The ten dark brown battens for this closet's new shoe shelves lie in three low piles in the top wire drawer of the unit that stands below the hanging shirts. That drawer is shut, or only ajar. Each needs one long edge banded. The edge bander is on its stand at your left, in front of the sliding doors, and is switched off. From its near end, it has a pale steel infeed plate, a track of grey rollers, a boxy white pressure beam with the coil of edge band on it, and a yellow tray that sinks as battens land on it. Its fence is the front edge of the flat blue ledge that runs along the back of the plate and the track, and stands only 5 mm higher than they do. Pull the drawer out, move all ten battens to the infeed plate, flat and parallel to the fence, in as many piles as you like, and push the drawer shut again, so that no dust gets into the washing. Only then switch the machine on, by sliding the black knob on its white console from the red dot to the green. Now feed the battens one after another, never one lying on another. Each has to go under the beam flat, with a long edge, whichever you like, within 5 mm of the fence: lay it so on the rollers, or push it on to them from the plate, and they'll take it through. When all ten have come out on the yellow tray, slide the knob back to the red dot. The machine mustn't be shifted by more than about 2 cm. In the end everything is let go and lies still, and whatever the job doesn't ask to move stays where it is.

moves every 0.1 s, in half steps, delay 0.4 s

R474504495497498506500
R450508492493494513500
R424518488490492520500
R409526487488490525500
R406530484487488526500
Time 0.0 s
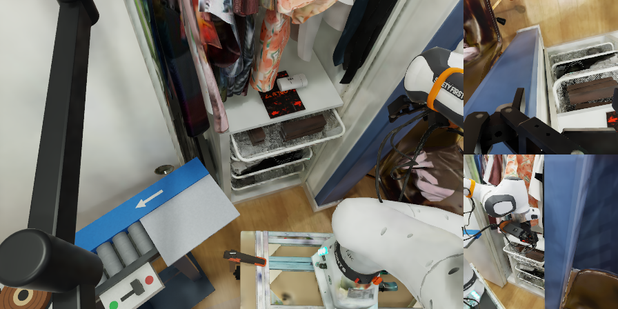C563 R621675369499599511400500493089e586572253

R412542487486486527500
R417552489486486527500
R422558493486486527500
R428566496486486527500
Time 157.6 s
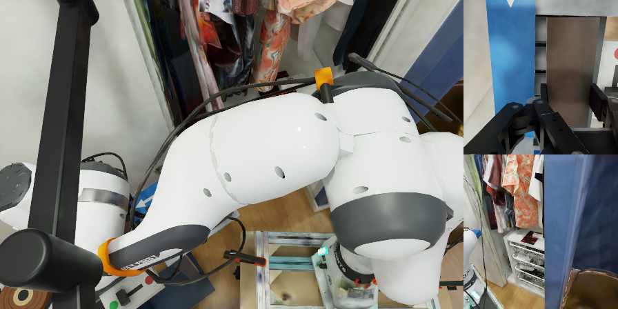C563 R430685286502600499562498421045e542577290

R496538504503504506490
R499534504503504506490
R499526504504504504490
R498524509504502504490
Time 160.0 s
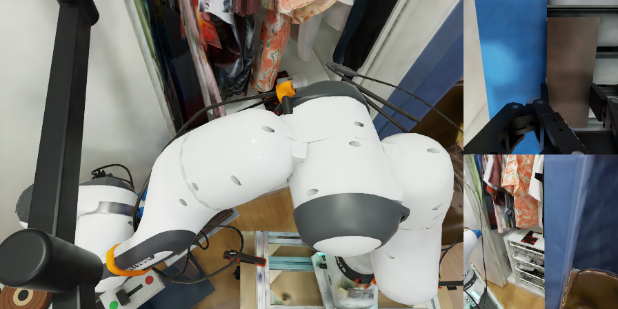C563 R427702288500600500560500420045e535582291

R503496500
R501496501
hold
hold
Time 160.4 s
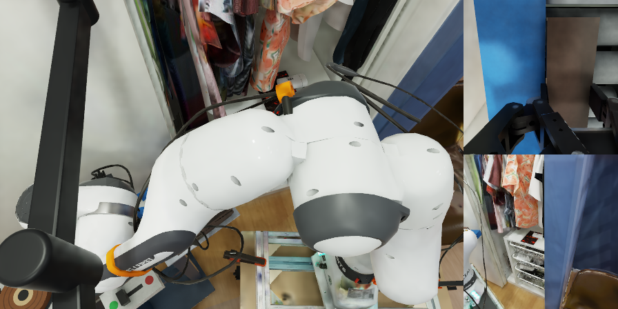C563 R427702288500600500560500420045e535582291

hold
hold
hold
R501500499500500500523
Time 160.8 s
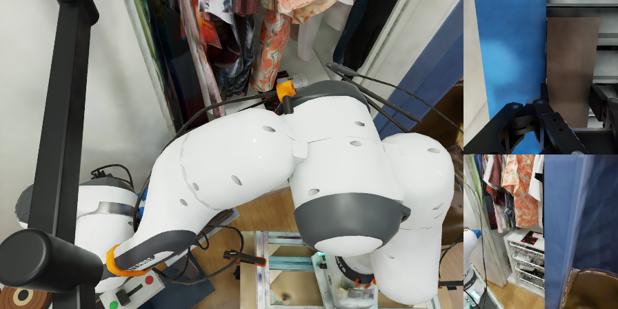C563 R427701288499600500560500420045e535582291

R501500499500500500523
R500500500500500500523
R500500500500500500516
R501502501501500499507
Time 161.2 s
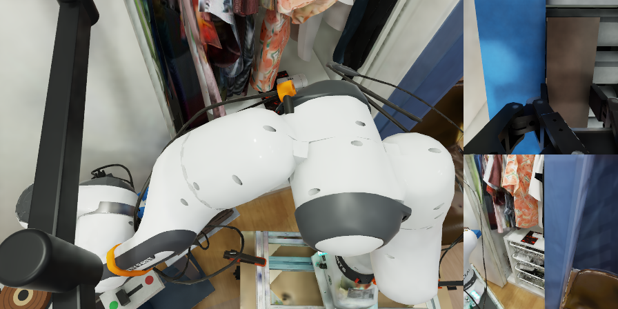C563 R427701288500600500560500420045e535582291

R501504501
hold
hold
hold
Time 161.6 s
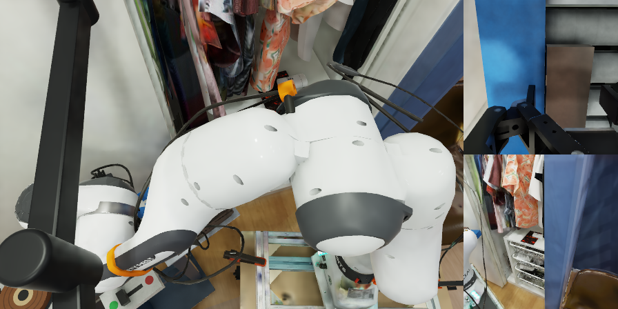C563 R427701288499600500560501420069e535582291

hold
hold
hold
hold
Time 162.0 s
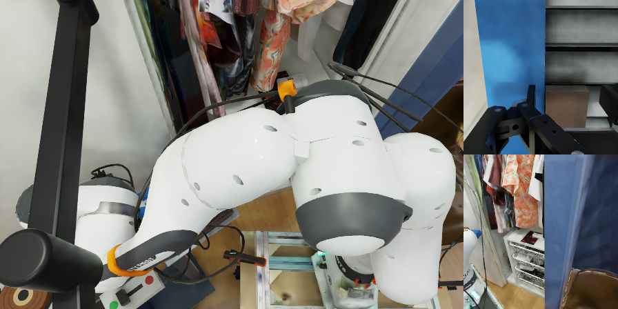C563 R428701288499600501560501420069e535582291

hold
R500480497
R501458496
R510430501
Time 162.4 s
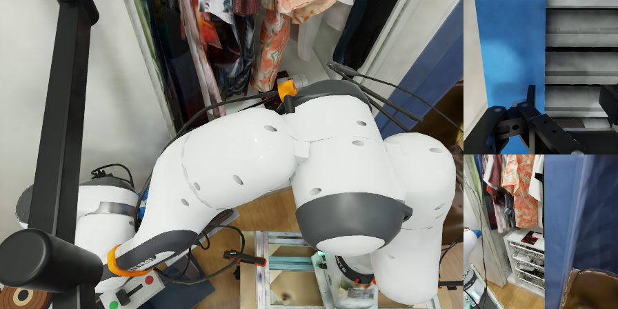C563 R428701288500600501560501420069e535582291

R520410508
R539390520
R556378530
R572396539
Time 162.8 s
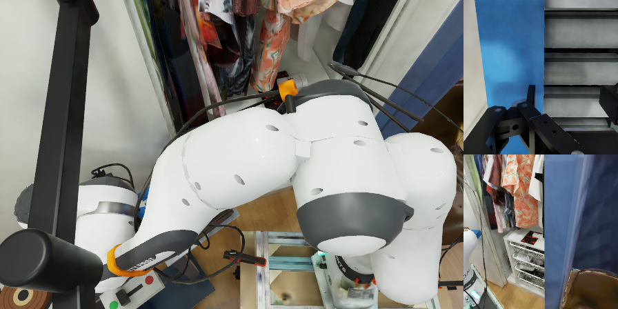C563 R428699288500600501560501420069e537581291

R582416540494498500500
R591452543493496502500
R595478544493494502500
R594494543493494502500
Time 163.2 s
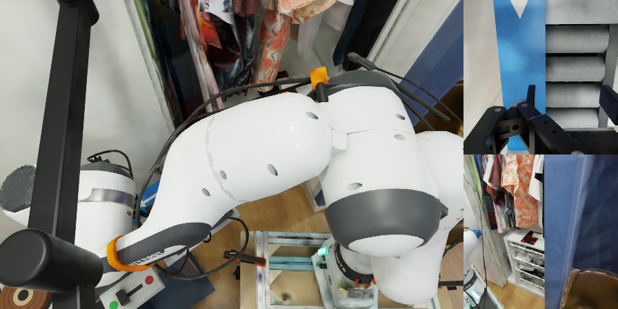C563 R433683293500600503558503419069e545576291

R592502544493494502500
R587504545493496505500
R580504543493496507500
R580504543495496509500
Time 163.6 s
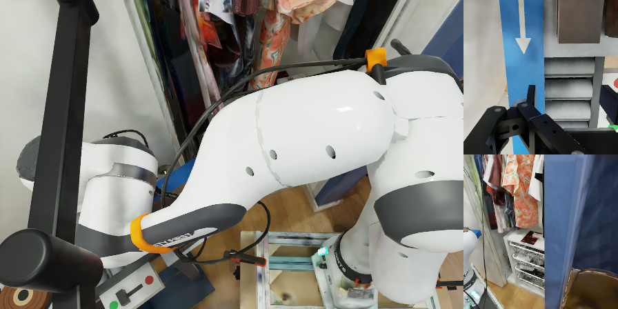C563 R443677299501600503558502419069e555571291

R578502542495494509500
R572500539495494509500
R555498529495494509500
R545498522495494509500
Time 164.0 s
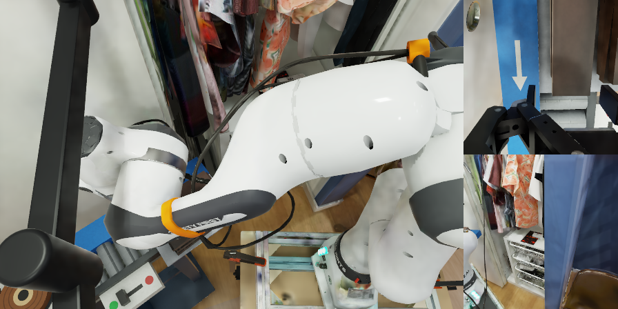C563 R456679307504600503558500418069e564568290

R536498517495496509500
R529500516495496509500
R523500513493496510500
R519500512493494510500
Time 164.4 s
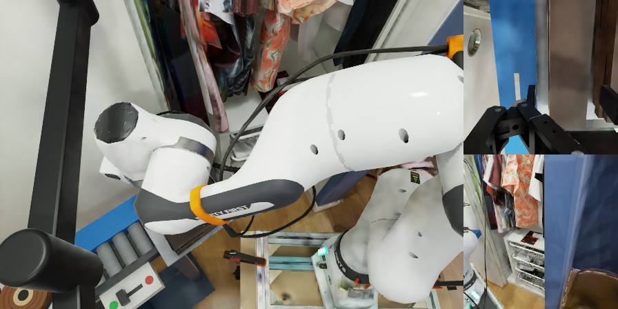C563 R466679313504600503558500419069e572566290

R515498511495494509500
R513498509495494509500
R510496509495496509500
R510498509495496509500
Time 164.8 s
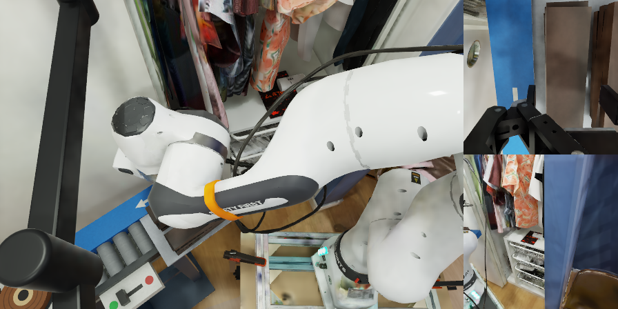C563 R472680316504600502558500419069e576565289

R507496507495496509500
R502496504495496509500
R499496501496494510500
R494496500496494510500
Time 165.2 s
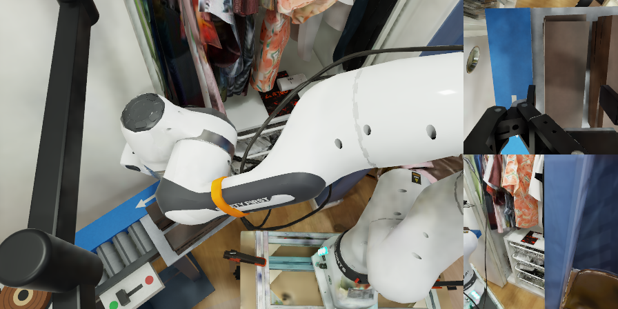C563 R474680318504600502558499419069e578565289

R494496500495494509500
R494496500495496509500
R496496502496496507500
hold
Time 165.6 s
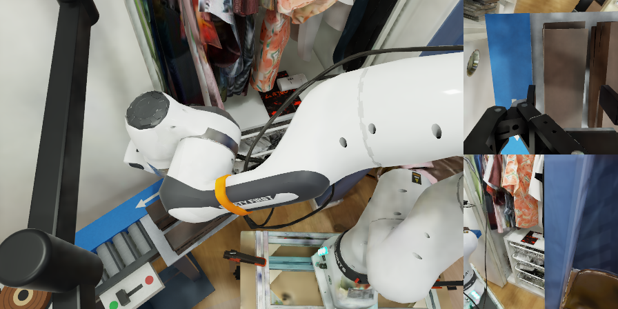C563 R476680318504600502558500419069e579565289

hold
hold
hold
hold
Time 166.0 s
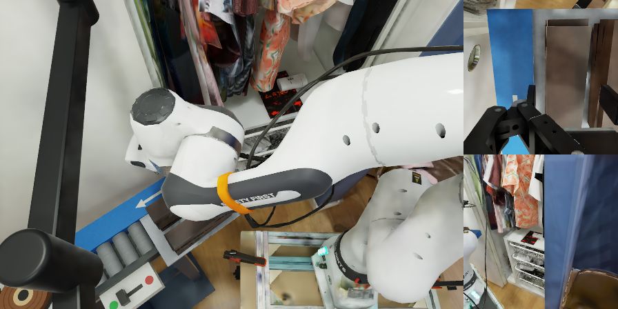C563 R475680319500600500560500420069e580565288

hold
hold
hold
R494520495
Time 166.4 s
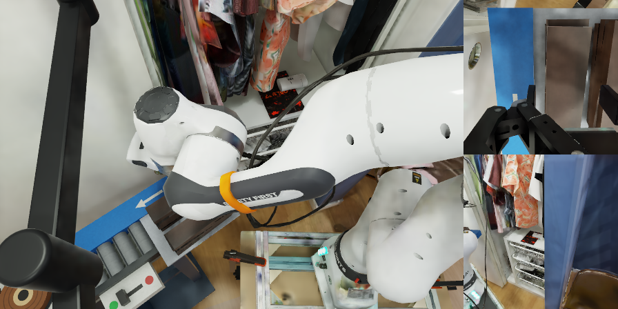C563 R475679319500600500560500420069e581565288

R490536491
R490538491
R490532491
R491520492
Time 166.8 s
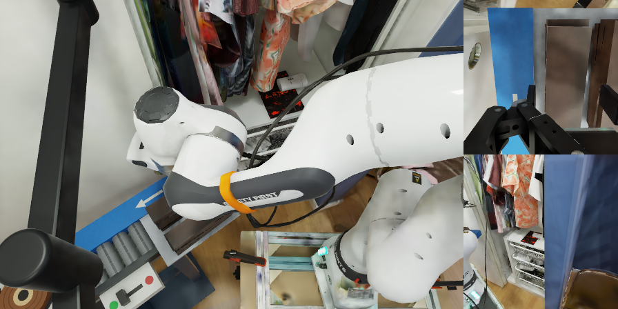C563 R475680319499600500560500420069e581565288

R491510492
R491504492
R493504493
R493504493
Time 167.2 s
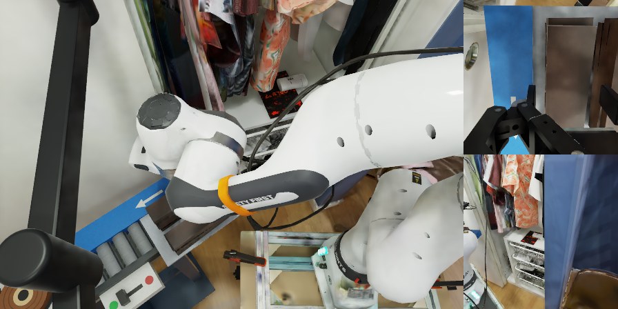C563 R475684318499600500560500420069e579565289

R493504493501502499460
R493502496501504499460
R494502497501504499460
R496500502500504500460
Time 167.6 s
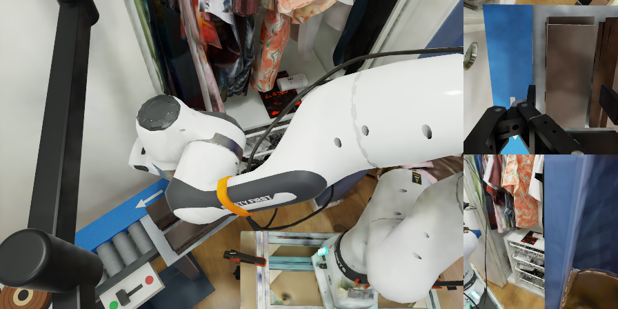C563 R475684318499600500560500420069e579565289

R496498504500502500460
R496498504500502500460
R497498503500500500460
R497498503
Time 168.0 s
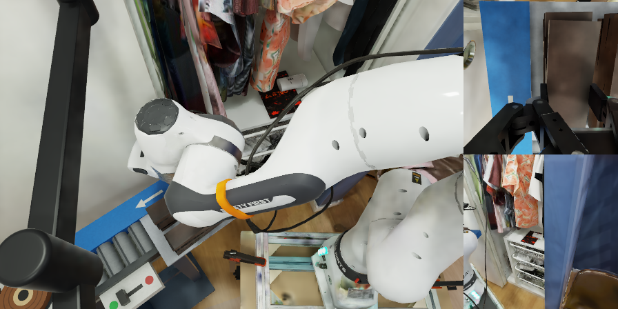C563 R474685317500600500560500420045e578565289

hold
hold
hold
hold
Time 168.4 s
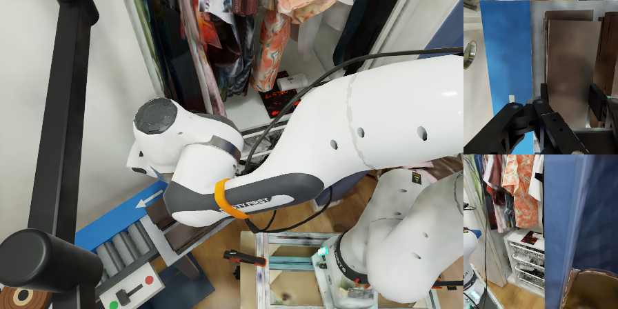C563 R474685317500600500559500420045e578565289

hold
hold
hold
R503484503
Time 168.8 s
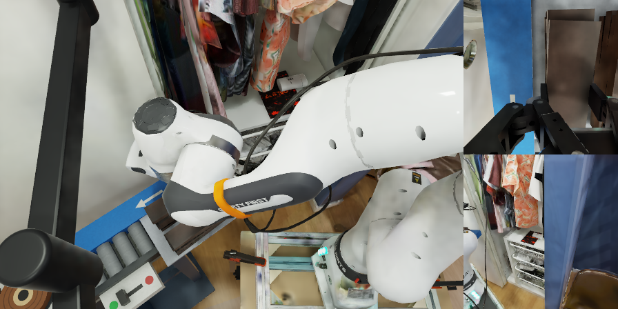C563 R474685317499600500559500420045e577565289

R503468503
R504454501
R508446500
R513456498
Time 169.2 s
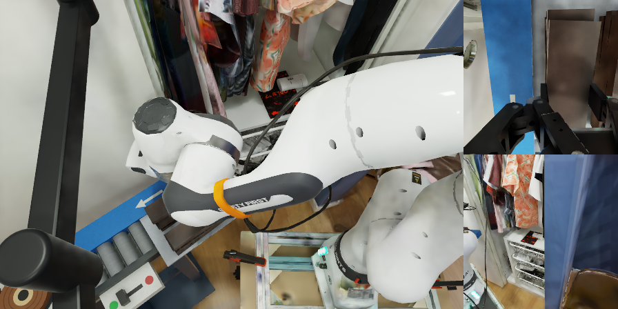C563 R473684317499600500559500420045e577565289

R514470497
R515484495
R515490495
R514494497
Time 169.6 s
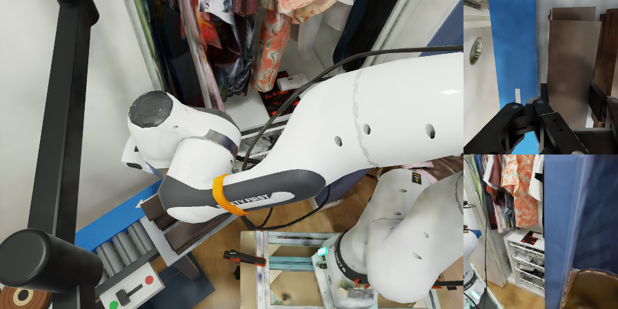C563 R472679318499600500559501419045e579565289

R511494497
R508494497
R506496497
R503498497
